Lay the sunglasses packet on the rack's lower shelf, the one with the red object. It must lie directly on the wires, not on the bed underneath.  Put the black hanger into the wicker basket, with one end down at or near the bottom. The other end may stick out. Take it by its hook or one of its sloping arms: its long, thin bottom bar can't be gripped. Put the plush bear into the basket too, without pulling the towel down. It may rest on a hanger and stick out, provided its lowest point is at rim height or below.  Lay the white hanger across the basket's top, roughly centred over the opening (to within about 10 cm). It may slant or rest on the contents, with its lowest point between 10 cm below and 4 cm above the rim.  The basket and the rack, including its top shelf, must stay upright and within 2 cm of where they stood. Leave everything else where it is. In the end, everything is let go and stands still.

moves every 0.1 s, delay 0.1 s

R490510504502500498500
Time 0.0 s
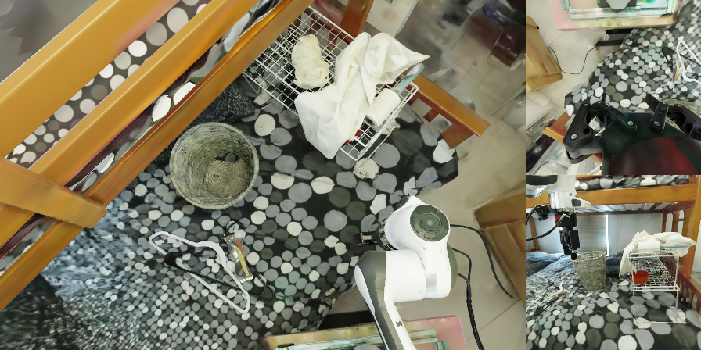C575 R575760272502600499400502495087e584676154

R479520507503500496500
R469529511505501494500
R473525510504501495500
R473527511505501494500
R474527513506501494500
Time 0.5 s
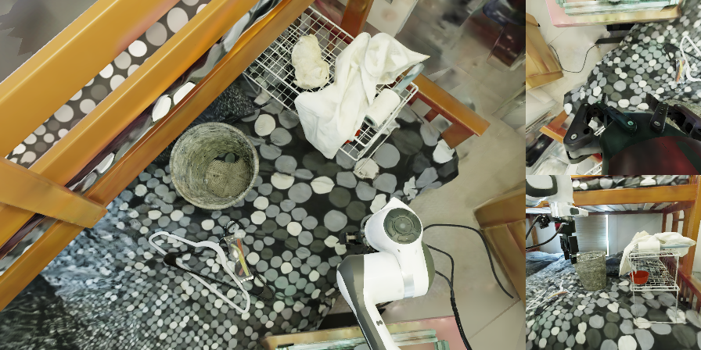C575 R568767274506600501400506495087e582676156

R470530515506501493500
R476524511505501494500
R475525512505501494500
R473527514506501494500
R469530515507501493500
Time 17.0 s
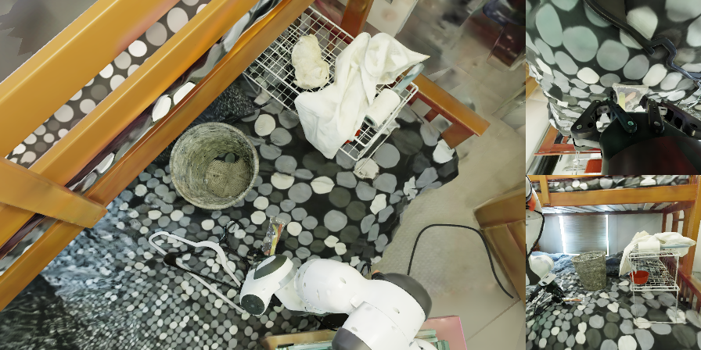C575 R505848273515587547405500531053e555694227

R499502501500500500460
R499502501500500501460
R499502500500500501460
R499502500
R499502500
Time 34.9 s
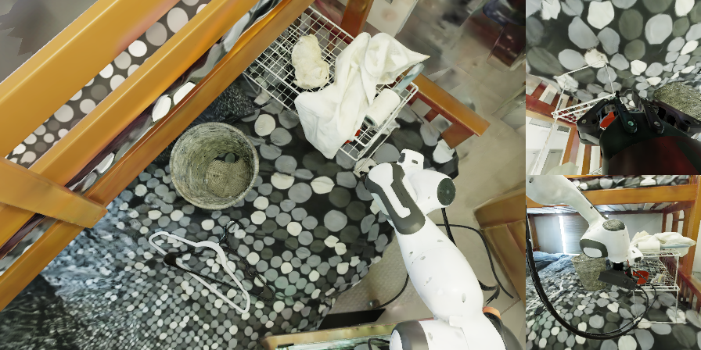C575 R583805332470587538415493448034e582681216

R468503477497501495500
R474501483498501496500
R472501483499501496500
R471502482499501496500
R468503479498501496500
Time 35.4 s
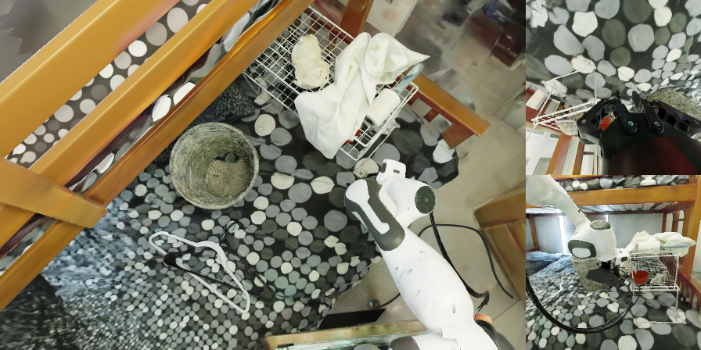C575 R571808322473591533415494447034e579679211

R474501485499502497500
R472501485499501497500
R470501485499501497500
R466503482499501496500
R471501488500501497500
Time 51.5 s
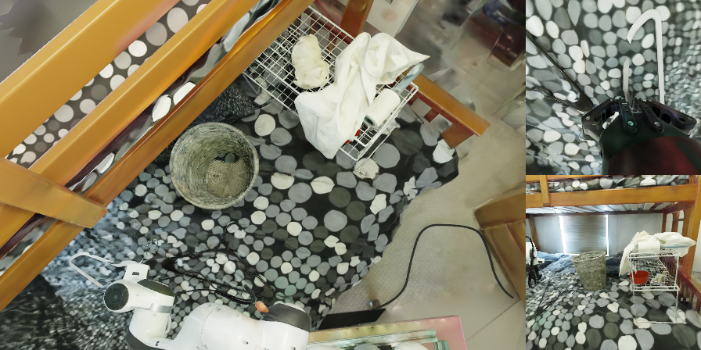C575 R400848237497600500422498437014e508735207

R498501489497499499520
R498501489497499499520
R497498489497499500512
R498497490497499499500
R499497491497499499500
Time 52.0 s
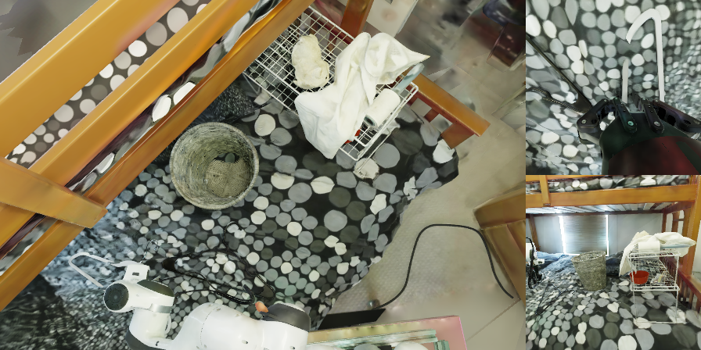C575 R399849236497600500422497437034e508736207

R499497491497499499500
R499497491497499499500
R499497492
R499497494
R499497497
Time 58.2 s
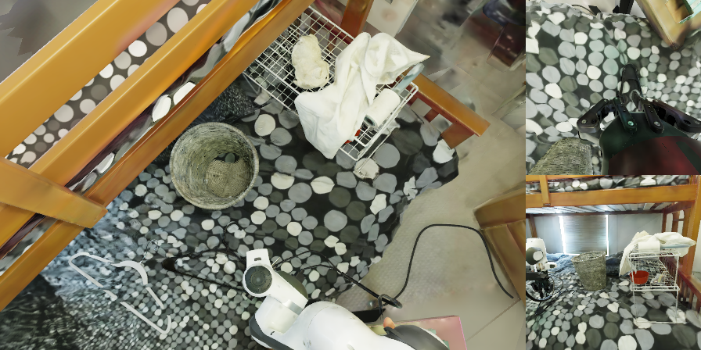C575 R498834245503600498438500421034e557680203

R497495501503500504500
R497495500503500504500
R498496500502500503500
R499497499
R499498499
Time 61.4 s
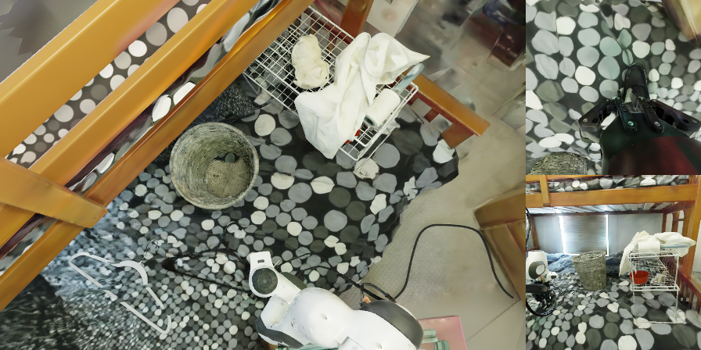C575 R498850245499600498439498421027e548689213

R497510504
R497508504
R497507504
R497507503
R497507503
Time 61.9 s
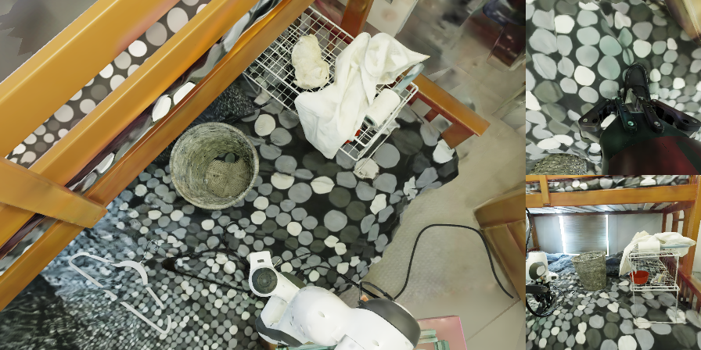C575 R498851245499600498439498421027e547689214

R498506502
R498506502
R499506502
R499506502
R499506502
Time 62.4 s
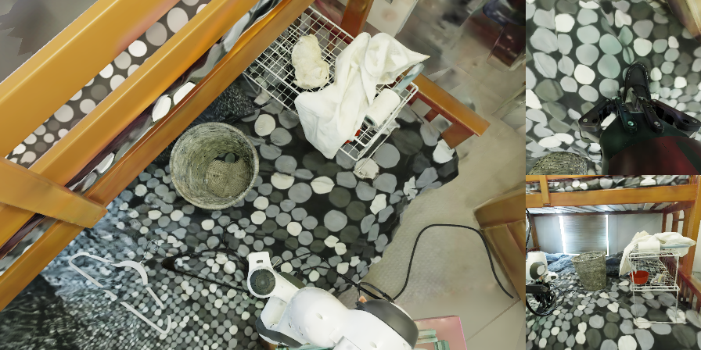C575 R497851245499600500439500421027e546690213

R499506502
R500506502
R500506501
R500506501
R500506501
R500506501
R500504501
R500502501
R500502501500500499472
R500502501500500499472
R501502502500501499474
R504503503500501499485
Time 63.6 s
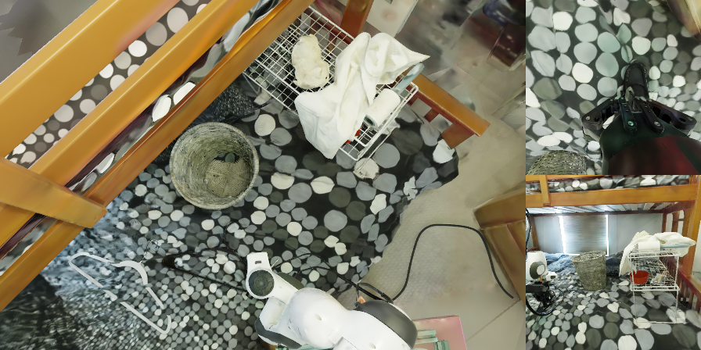C575 R496851245499600500439500421010e546690213

R504503501499500499493
R504503501499500499494
R504503501499500499494
R504503501
R504503501
R504503501
R504503501
R504503501
R504503501
R504503501
R504503501
R504503501
R504503501
R504503501
R504503501
R504503501
R504503501
R504503501
R504503501
R504503501
R503494500
R502485500
R502465500
R502445500
R503447499
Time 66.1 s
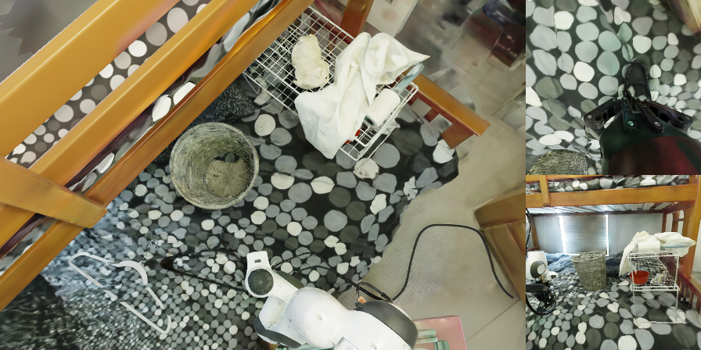C575 R496848247500600500438500421006e547688212

R505455497
R508469494
R510481491
R510487490
R509488491
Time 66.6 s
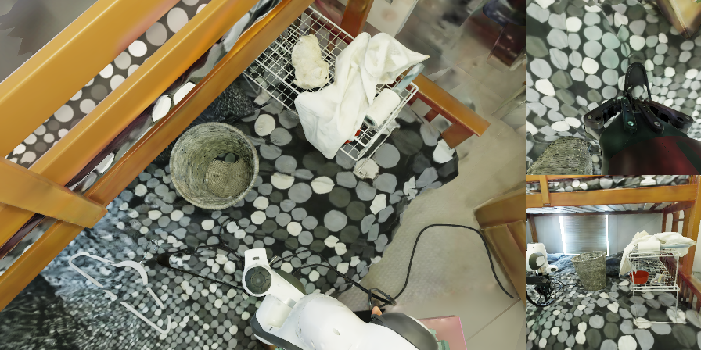C575 R495840247500600500438500422006e553684208

R506487494
R504488497
R502491499
R501495500
hold
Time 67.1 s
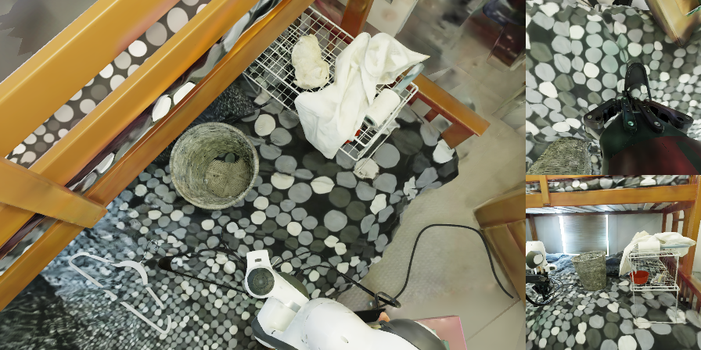C575 R497836246500600500439500421006e555682205

R499502501
R498503501
R498503501
R498503501
R498503501
R498503501
R498503501
R498503501
R498503501
R497502502
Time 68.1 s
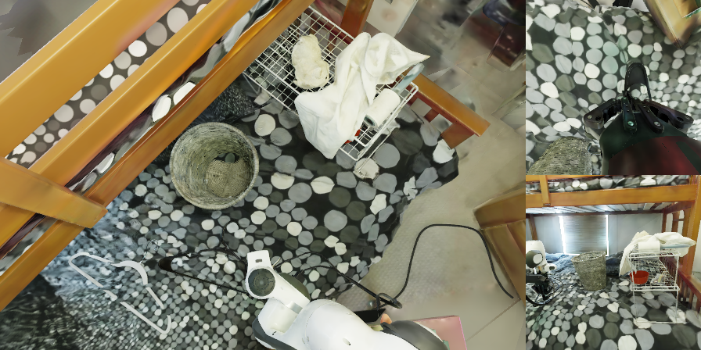C575 R497837245500600500439500421006e556681205

R497501502
R498501502
hold
hold
hold
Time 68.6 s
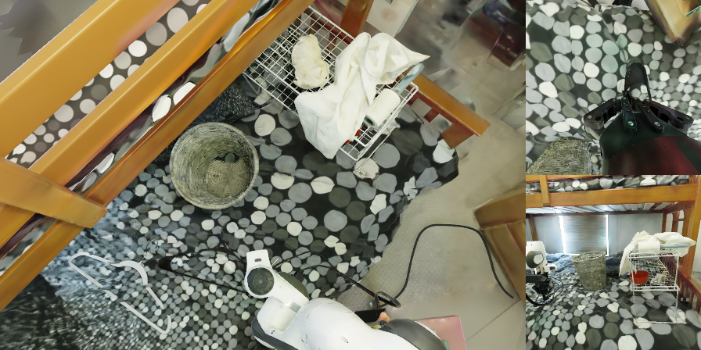C575 R497837246500600499439500421006e556681204

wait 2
R502476500504497497494
R504452499507494495494
R507429497510491492494
R510413495513491490494
R511429494511494493494
R514429496511495492494
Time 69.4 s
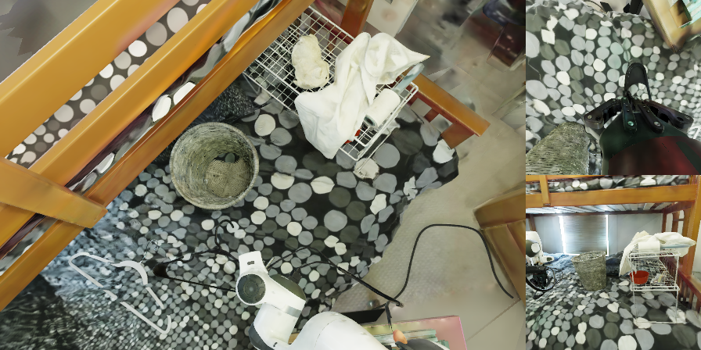C575 R496822247506600507447509416006e563677196

R517430498512494491494
R519426506514494489494
R518419513515495489494
R518418521517496488494
R519419527517497488494
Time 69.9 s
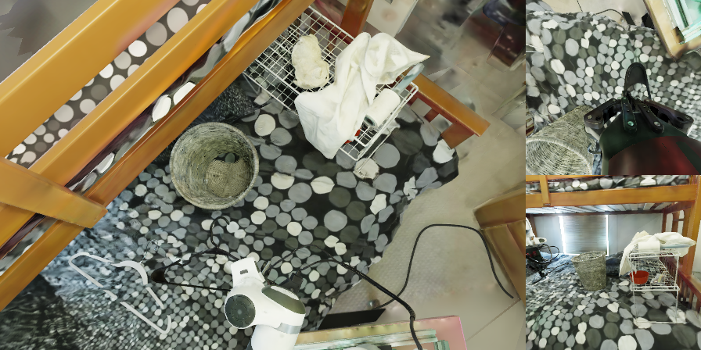C575 R499796249516597521456526414005e576673181

R519422533517497488494
R519426538517498487494
R520428543518499487494
R519431546517499487494
R518432548517499486494
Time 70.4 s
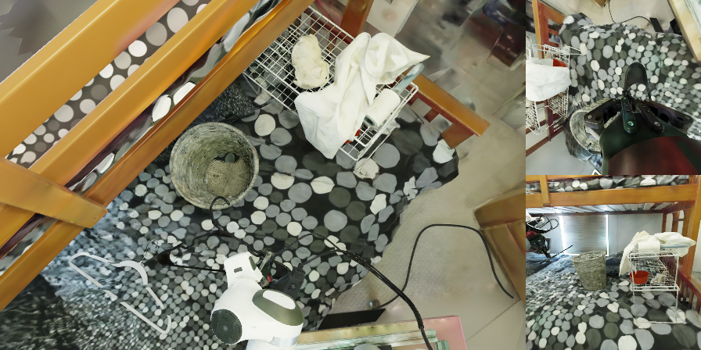C575 R505769262528587540464548420005e582673173

R518433550517500486494
R516435552517500486494
R513437555517500485494
R508442559517499483494
R504446562516498482495
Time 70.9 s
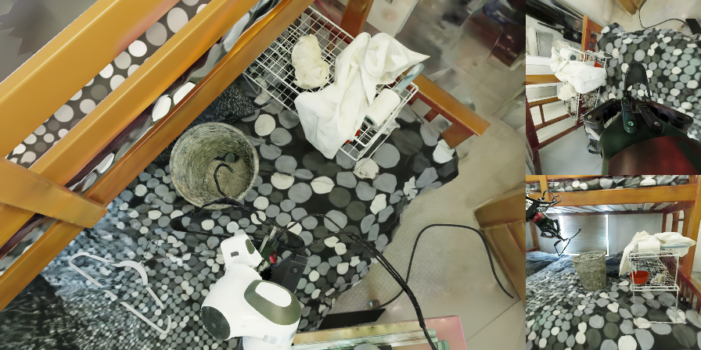C575 R512743283541569560476571434005e579673175

R497458559514498482495
R493468556511498483495
R490475552510498483495
R490483538507498487495
R486491536506498487495
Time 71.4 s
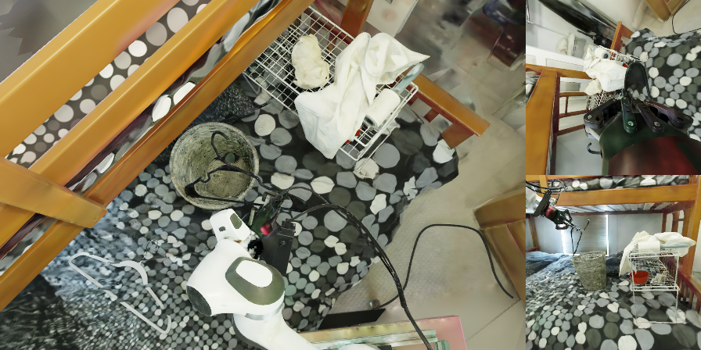C575 R511732303550551570494583444005e571674184

R482496538505497485495
R479499541505496483495
R475505543504494482495
R473510544503493481495
R474511540503493483495
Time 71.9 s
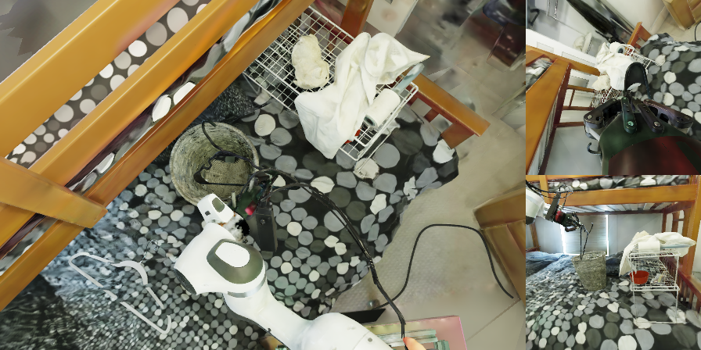C575 R505734316553537576515584448005e563677196

R472513537502491483495
R470514535502489482495
R473510528502490485495
R471514526500488485495
R467517525499485484495
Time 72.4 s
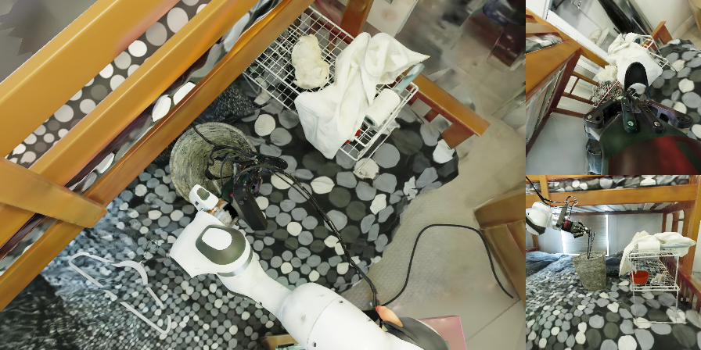C575 R498741327551527581536579451005e556682207

R471513520500487487495
R470517520499486487495
R468521521498484486495
R473516518498486489495
R475521519498486489495
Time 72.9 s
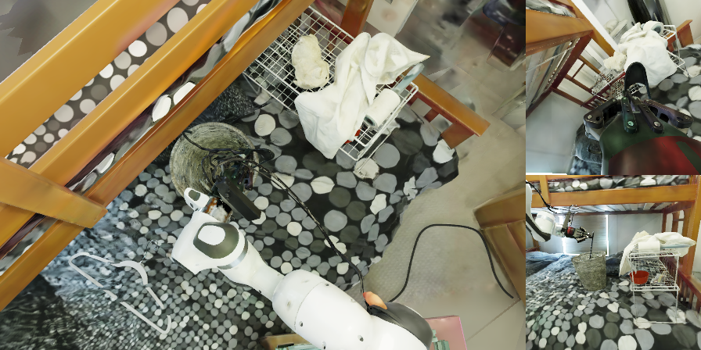C575 R489750333542522588557569456005e552686213

R475524520499486488495
R476524519499486489495
R482526515499490492495
R487525512500493496495
R489520509501495498495
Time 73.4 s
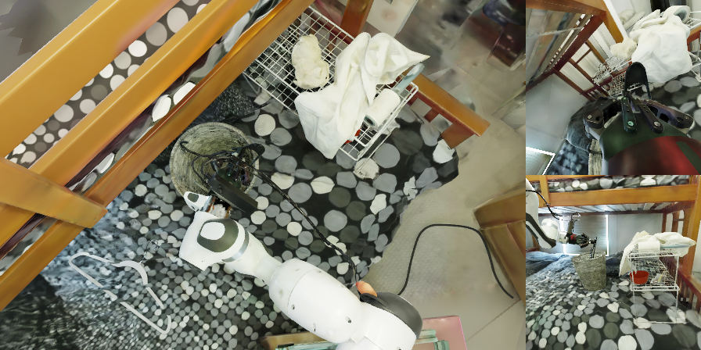C575 R484761338533520592570560461005e549690217

R490516508501495499495
R491513507502496500495
R491507506502496501495
R492505505502497502495
R492504504502497503495
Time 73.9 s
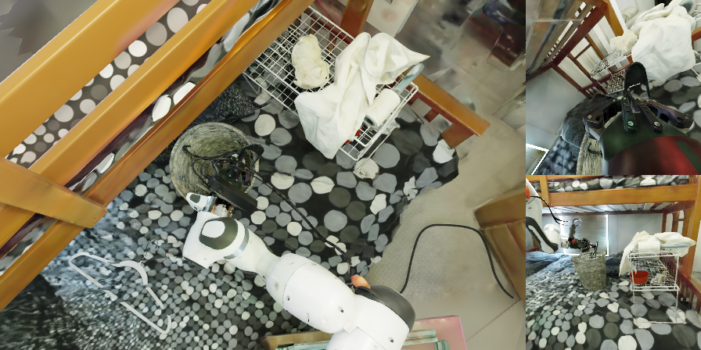C575 R483768340532520593573556462005e547693220

R492505504502497503495
R492506504502497503495
R493507505503497502495
R493506504502497502495
R493505503502497502529
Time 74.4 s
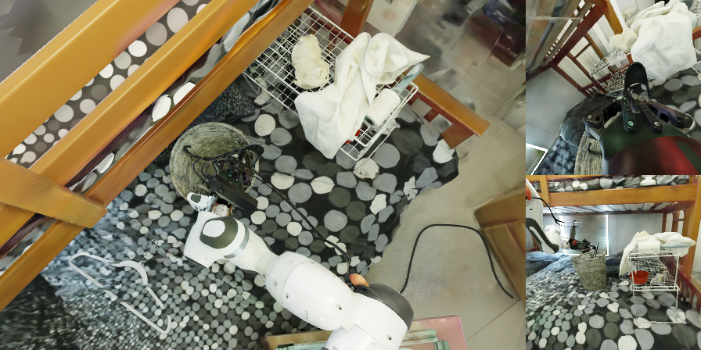C575 R483769340532520593573557463005e547694221

R492505502502497503529
R492505502502497503527
R492503502502497502518
R492500502502497502508
R493499502502498502500
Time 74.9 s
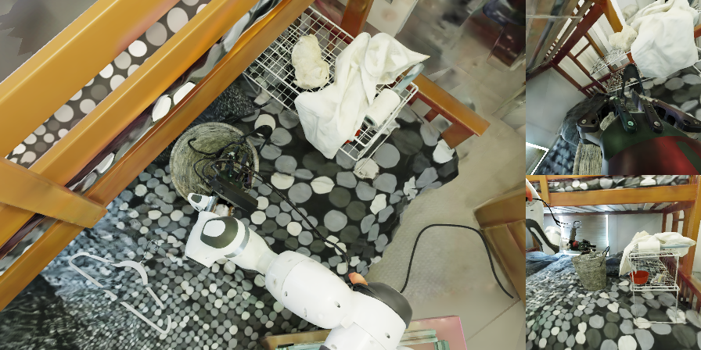C575 R483771341531520593573557463033e546694221

R495498501
R497498500
hold
hold
hold
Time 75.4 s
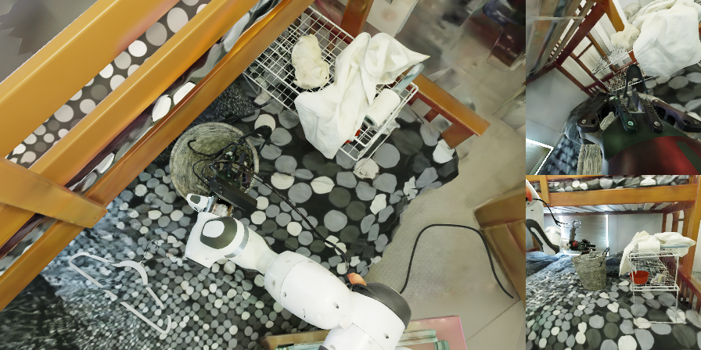C575 R481771341529519594573559465033e546694221

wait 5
R495492485
R491483471
R498472467498505506505
R509462466497510511505
R525459478497515516509
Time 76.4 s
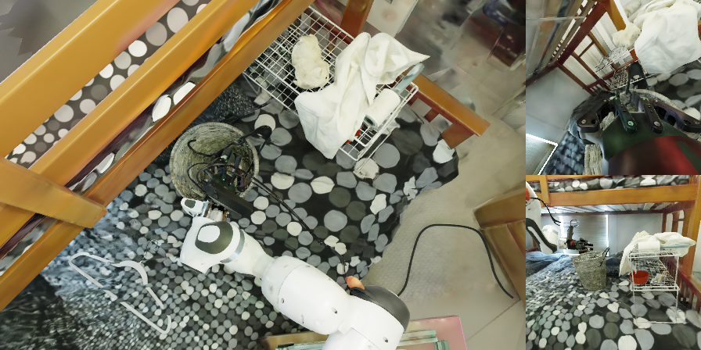C575 R478768337529521594571561465037e546693219

R535461489497518518505
R540467498497519520510
R541472504496520521506
R539475506495520521510
R536477506495519521505
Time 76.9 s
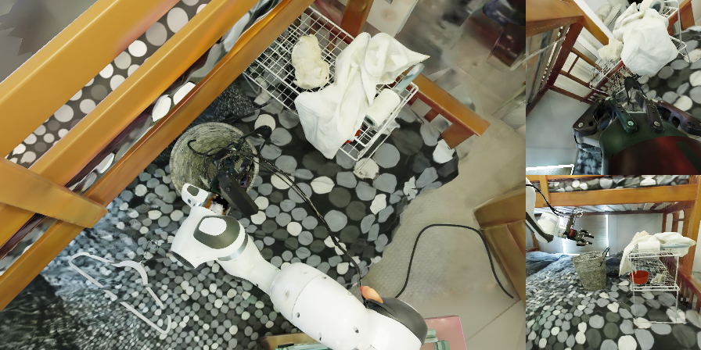C575 R487755336540533586545575451050e551688215

R534477505495518522509
R532477504495518522505
R531477504495518523510
R530477505495517523506
R530478506495517523511
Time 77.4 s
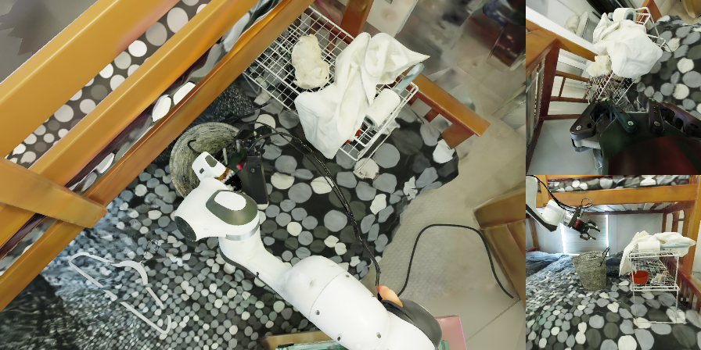C575 R499746341547548574510580441063e555686215

R529478507495516523506
R528479508495516523511
R527479508495516523506
R526479509496516523513
R526479510496516524507
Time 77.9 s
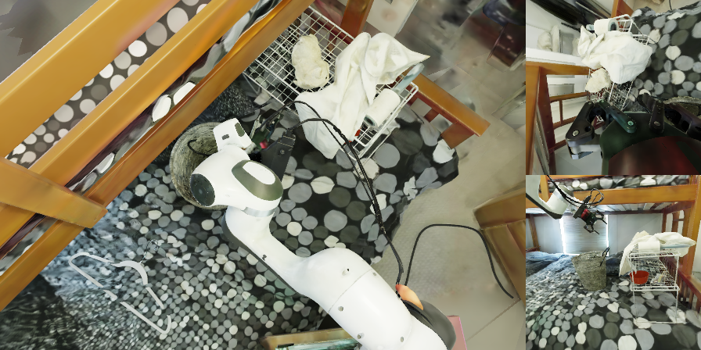C575 R510736346545565562474576440079e560685215

R525479511496515524508
R524479513496515524500
R523479516497514524500
R521480518498514525500
R518482523500514525500
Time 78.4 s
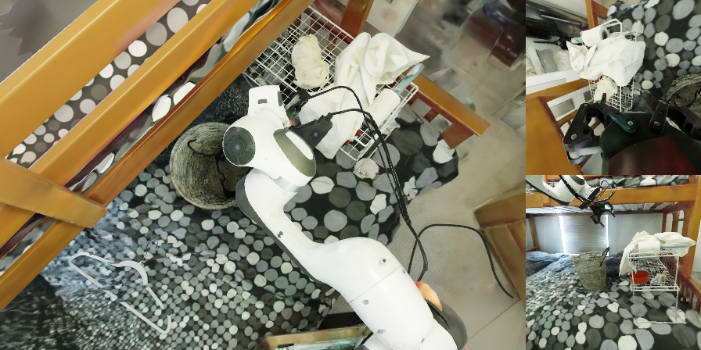C575 R521727353535578552441562448088e564685218

R516484528501513525500
R513491532501512525500
R511496534501512526500
R509503533500512526500
R508507532500512526500
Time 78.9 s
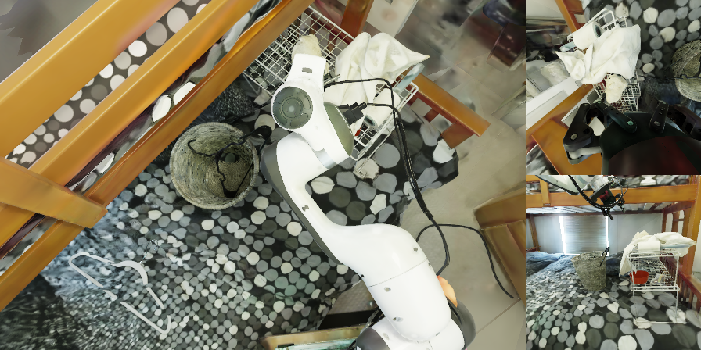C575 R529720363519584551417541463088e568687223

R506512529499512526500
R506515527499512526500
R505519524498512527500
R505521522498512527500
R504523520497512527500
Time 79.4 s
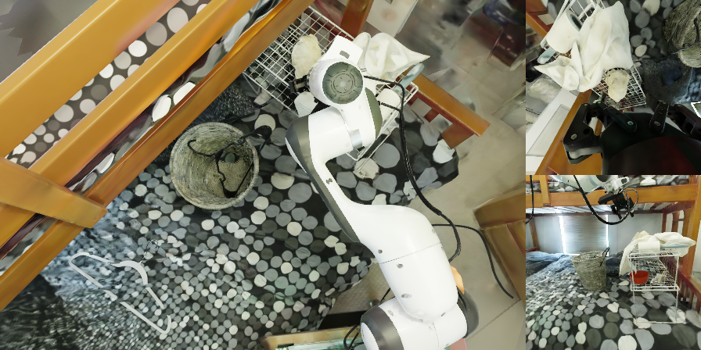C575 R534723375500586551403512479088e572691229

R503524518497512526500
R502526517496512526500
R501528516496512527500
R501530517496511527500
R501530517497511526500
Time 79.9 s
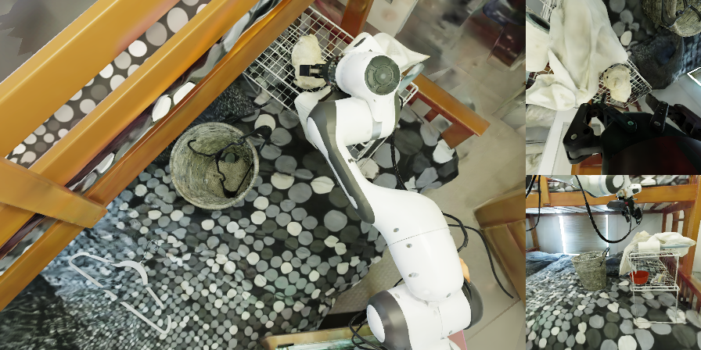C575 R538732385479583552403477498088e576695235

R499523511497508519500
R495520510497505514500
R491515509498502510500
R489512509498501508500
R490510510499500507500
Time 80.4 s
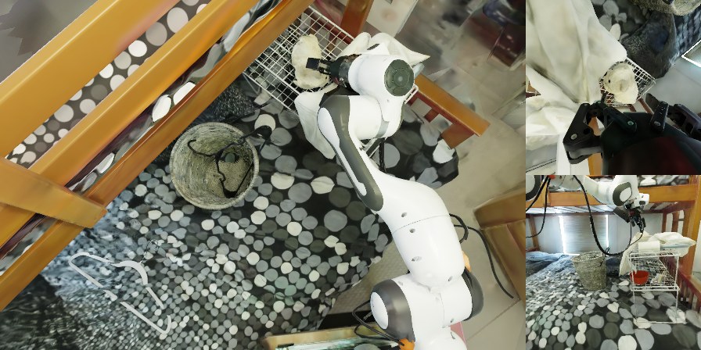C575 R540740390471580553407463506088e579698238

R491509510499500507500
R492508510499500506500
R492507509499500506500
R492506508499500506500
R491506508499499506500
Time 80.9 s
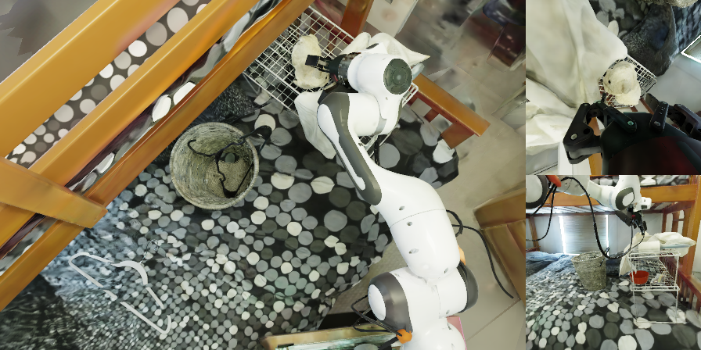C575 R540743394470579553409460508088e579702242

R491505506499499505500
R491504504499499505500
R491502502499499504500
R491501500499499504500
R491500499499499504500
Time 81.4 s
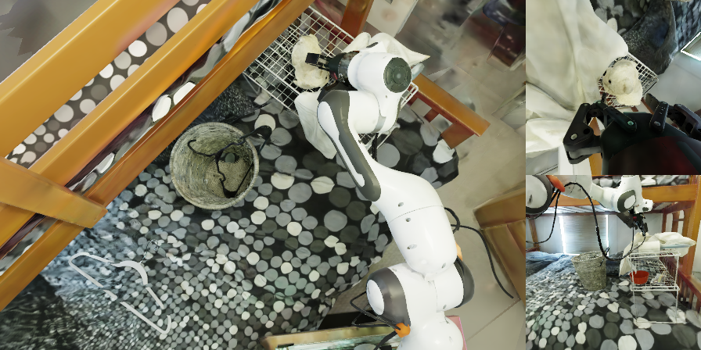C575 R540745396469578554410458509088e579704244

R491500499499498504500
R492500498498498503500
R494501499499498502500
R497501498
R499501498
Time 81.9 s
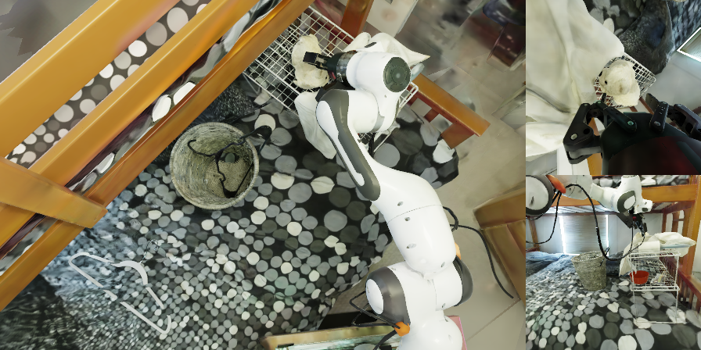C575 R538744397466578553411455509088e579705244

R501501498
R502500498
R502501497
R501500498
R500500498
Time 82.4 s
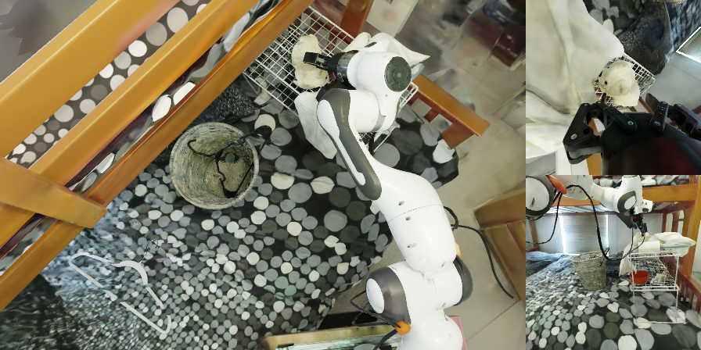C575 R538745396466578553411455508088e579705244

hold
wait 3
R501508499
R501516498499501500500
R501519498
R501519499
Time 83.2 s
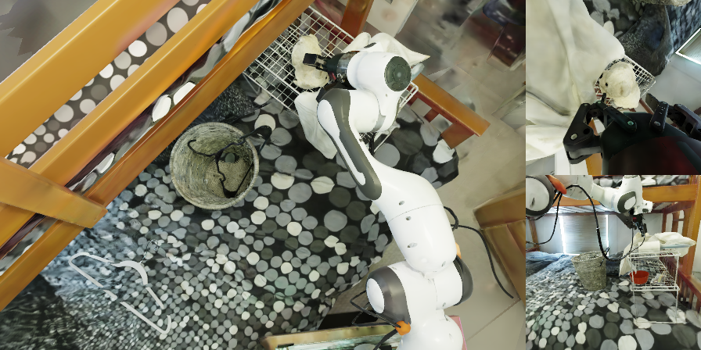C575 R537746396465578551411455508088e579705244

R496513498
R492508496
R486506493
R482504491
R478501489
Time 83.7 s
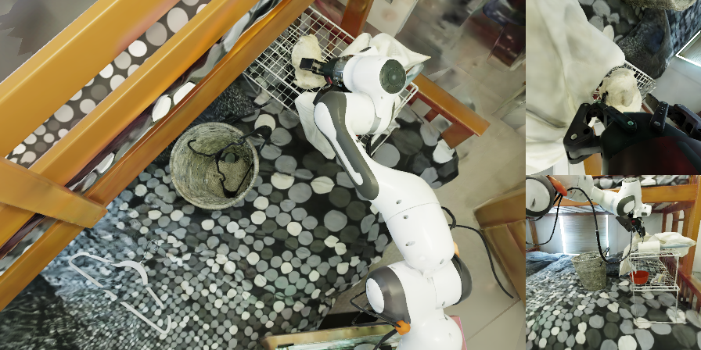C575 R535750395464579550411455508088e579706245

R477500487
R479499487501503500500
R482499488501503500500
R488499490501504499500
R492499491502504499500
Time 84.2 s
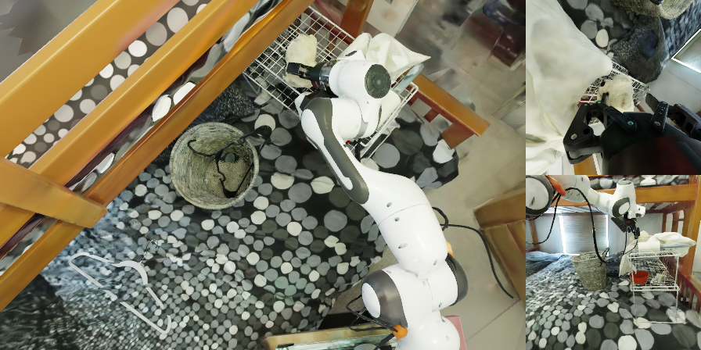C575 R526751392463579549411454506088e576704243

R497499493502504499500
R500499494502504498500
R512494499501504499500
R519489502501505499500
R525487504501505499500
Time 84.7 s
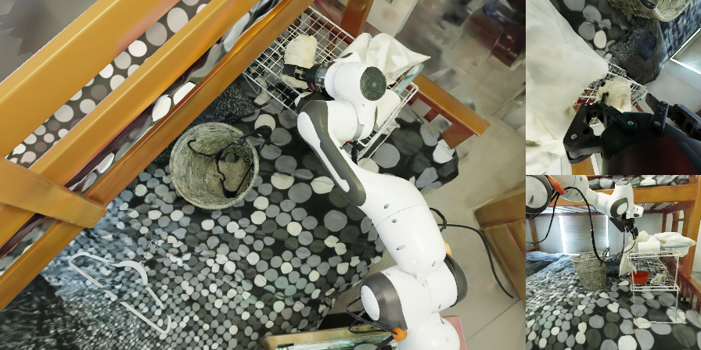C575 R524750391463578550411454506088e576704243

R521489503501504499500
R519491502500504500500
R516493500499504501500
R514494500499504502500
R513495500498504502500
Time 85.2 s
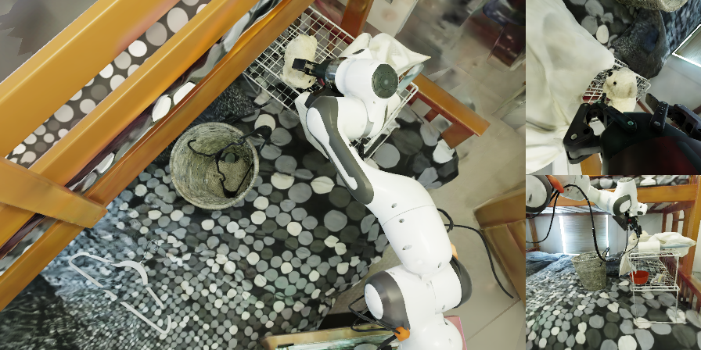C575 R531747394463577552412453509088e578703243

R512495499498504502500
R511495500498504502500
R511495500499504502500
R510496500499504502500
R507497500499503502500
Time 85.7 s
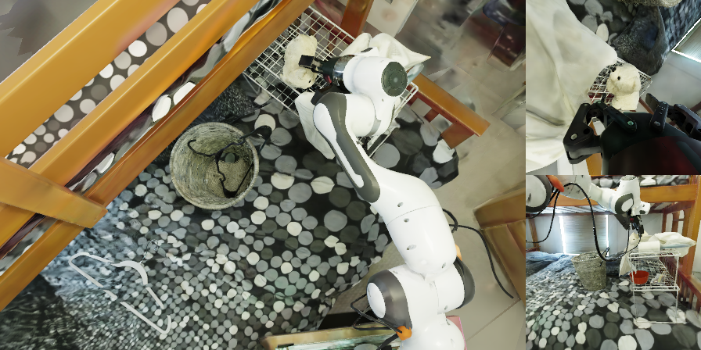C575 R534746394463577552414451511088e579703243

R505498499499503501500
R503498498
R502499498
R502499498
R502499498
R502499498
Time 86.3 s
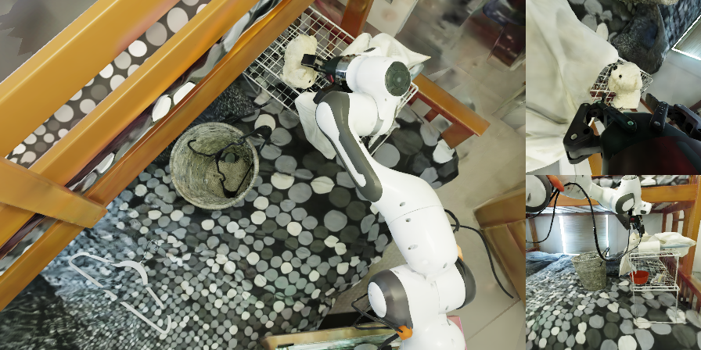C575 R535745395463576552414450512088e579703243

R502499498
R502499498
R502499498
R501500498
R500501498
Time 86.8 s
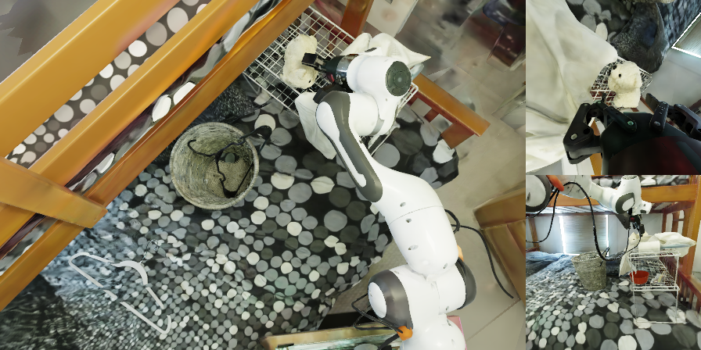C575 R536745395463576553415449514088e579703243

R500502498
R499502498
R499502498
hold
hold
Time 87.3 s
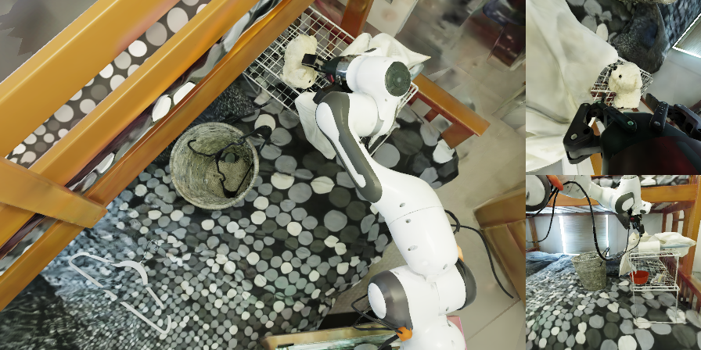C575 R536745394463577552415450514088e579703242

hold
hold
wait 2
R498503505503493500500
R495505508506486499500
R492509512508480500500
